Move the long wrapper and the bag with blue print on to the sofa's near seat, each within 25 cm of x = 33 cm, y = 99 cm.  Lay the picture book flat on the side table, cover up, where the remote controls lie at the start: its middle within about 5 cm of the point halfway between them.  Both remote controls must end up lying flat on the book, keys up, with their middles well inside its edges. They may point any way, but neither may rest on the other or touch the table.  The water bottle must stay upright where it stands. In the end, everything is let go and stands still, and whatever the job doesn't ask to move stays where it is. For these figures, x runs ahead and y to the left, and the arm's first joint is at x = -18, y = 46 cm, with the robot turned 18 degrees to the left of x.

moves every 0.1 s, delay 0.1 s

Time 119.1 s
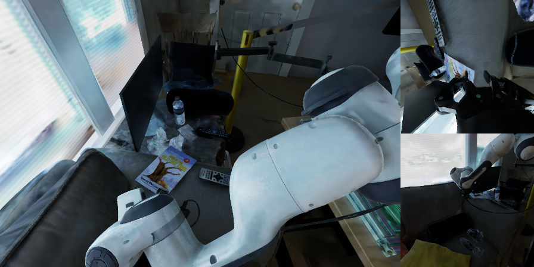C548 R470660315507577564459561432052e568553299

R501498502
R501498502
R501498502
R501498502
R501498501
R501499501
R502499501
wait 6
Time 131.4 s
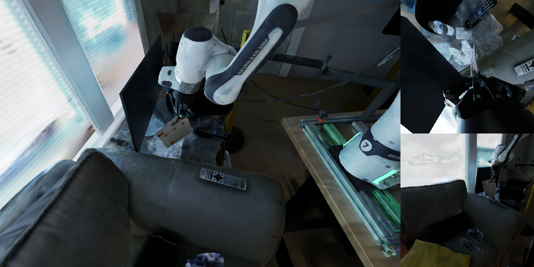C548 R481626386477596516564528428005e584494354

R500502502
R499502502
R499501502
R498501502
R498501502
R498501502
R498501501
R498501501
R498501501
R498501501
R498501500
R498501500
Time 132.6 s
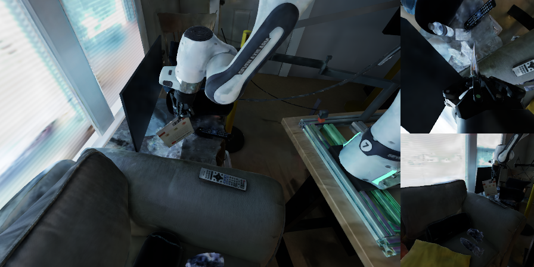C548 R482627386477596516564527429005e585494355

R498501500
R498501500
R498501500
R505505504500492501495
R513508507501485502495
R520511510501479503495
R526513510501476504495
R529512509500474505495
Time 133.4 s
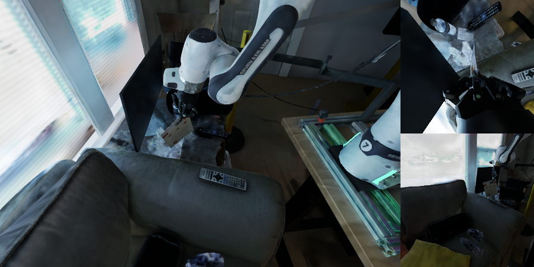C548 R486630390475596515575529440005e586494359

R529511507500474506495
R528509505500474506495
R528508504500474506495
R526508502500474506495
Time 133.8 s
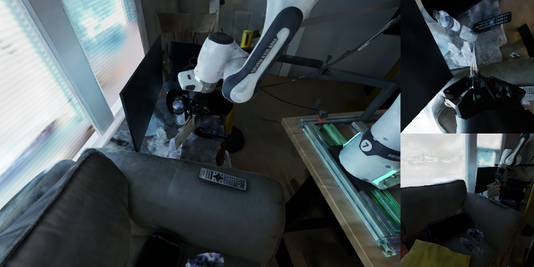C548 R494634395470595508587531462005e590495369

R524507502500474506495
R519510502500475507495
R514513501500475507495
R500523498500483507495
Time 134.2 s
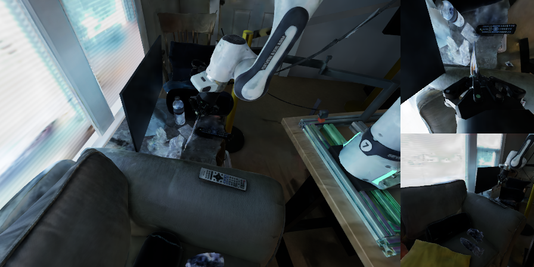C548 R501639398467594501593533486005e595498380

R487530496499490506495
R476535494499495505495
R476530496499497505495
R480523498500498505495
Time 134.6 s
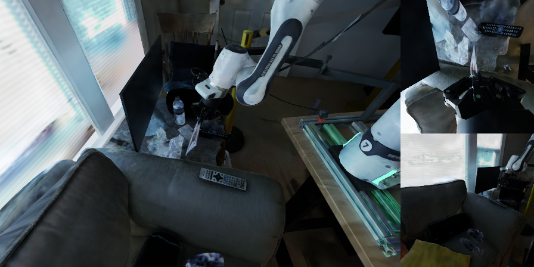C548 R500650397466594497594534493005e593505386

R486515500500499504495
R491509501501499504495
R495506500501499504495
R499508497500499503495
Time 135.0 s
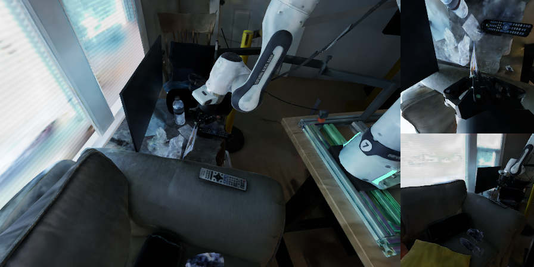C548 R498653398465594498593535494005e590509387

R507515498500500503495
R515523499499500504495
R524530499499500504495
R531536495498499503495
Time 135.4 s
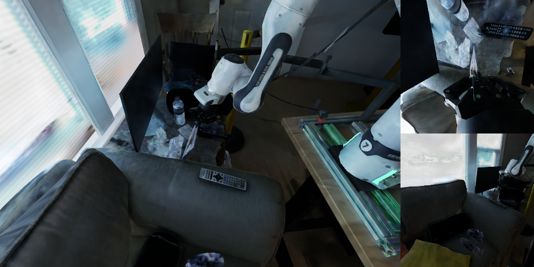C548 R500655402462592500592538494005e590511387

R536542492
R538546488497499500495
R537549486497498500494
R537550484497498499493
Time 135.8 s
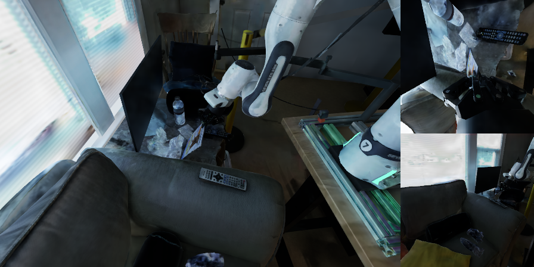C548 R510663406459591501591541493009e589516390

R535550484497497499492
R534548486497497500490
R532548489498498500489
R531548491498498500487
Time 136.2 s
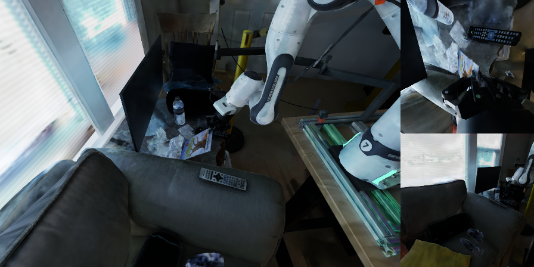C548 R517673405458591499591542494014e588523393

R528550494498499500486e499542515
R525551497498500500485e502545517
R520551500498501501484
R517551502498501502482
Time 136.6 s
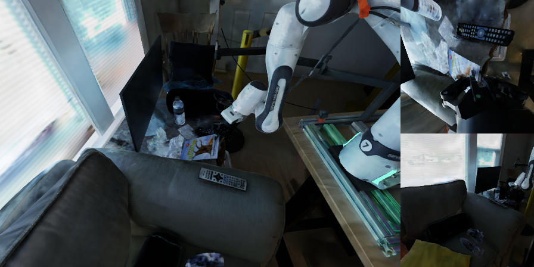C548 R526685405459591498591541496019e587533396

R513549503499502503482
R510544504499502503481
R507538504499502503490
R503526503499502503490
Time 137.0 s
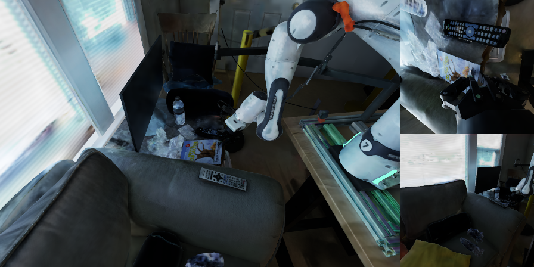C548 R530698406459591497591541496021e588544399

R501520503499502503490
R500516502499502503490
R500514502499502503490
R500512501499502503490
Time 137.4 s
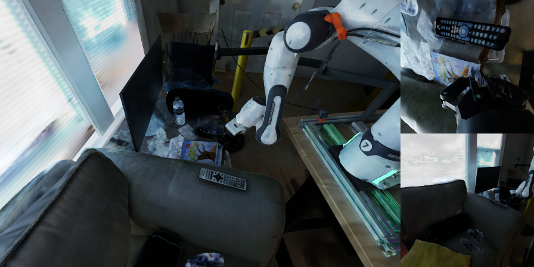C548 R531703407459591498591541496020e589550400

R500511501499502503490e514516510
R500510500499502503490e515515510
R500511500499502503490
R500511499499502503490
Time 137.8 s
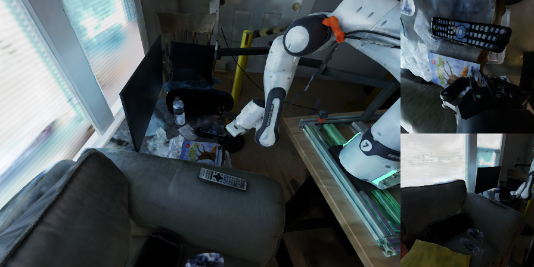C548 R531706407458591498591542496020e590553401

R500509498499502502490
R499507498499502502490
R499505498499502502490
R499505498499502502490
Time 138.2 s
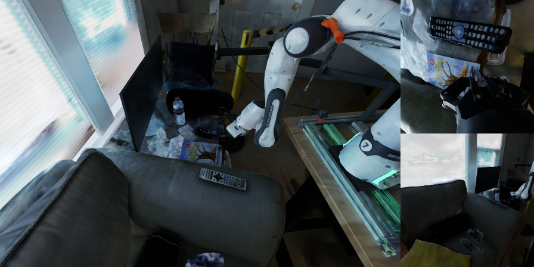C548 R531707407457590498590543497019e591554402

R499505498498503502490
R499505497498503502490
R499505497498503502490
R499505497498503501490
R499505497499503501537
R499505497499503501537
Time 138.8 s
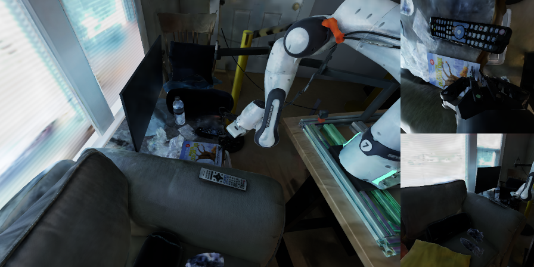C548 R531707408457590498590543496021e591555402

R499505497499502501537
R498504497499502501531
R496502497499502502522
R495499498499501502512
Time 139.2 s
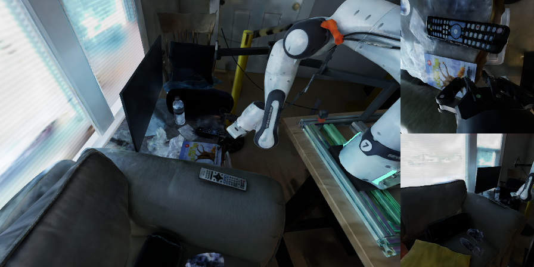C548 R532709407458591498591542495052e591556402

R496496500
R498495503
R500495503
R501496501
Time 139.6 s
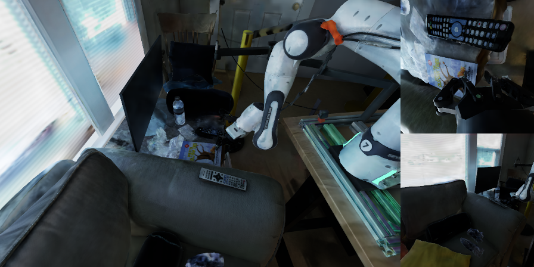C548 R531709407456590498590544494055e592557402

R501497500
R501497498
R500497498
R500497498
R501497498
R501497498
R501497498
R501498498
R501498499
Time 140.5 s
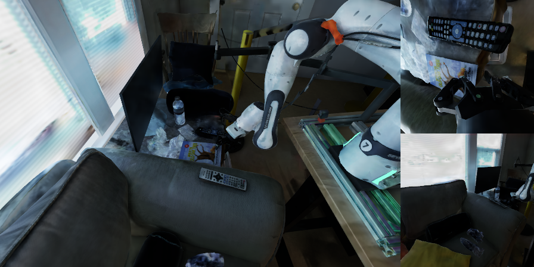C548 R530708407456590498590544494055e592557403

R502498499
hold
hold
hold
